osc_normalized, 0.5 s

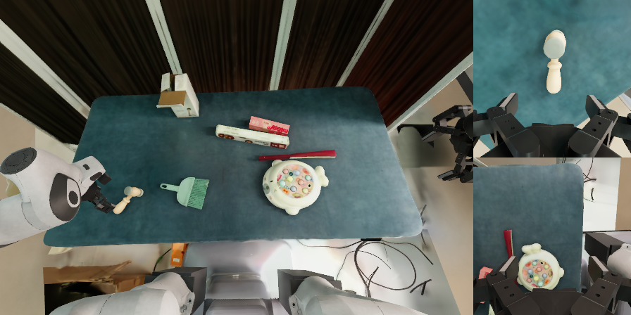R 337 -428 412, 0 -2 -100, -100 -2 0, 85. L 300 480 132, 0 4 -100, -67 -75 -3, 85. Camera 131 -4 849, 42 3 -91, 2 -100 -3

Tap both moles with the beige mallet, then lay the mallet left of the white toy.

[0.000, 0.000, 0.000, 0.000, 0.000, 0.000, -1.00, 0.002, 0.000, 0.070, 0.000, 0.000, 0.000, -0.99]
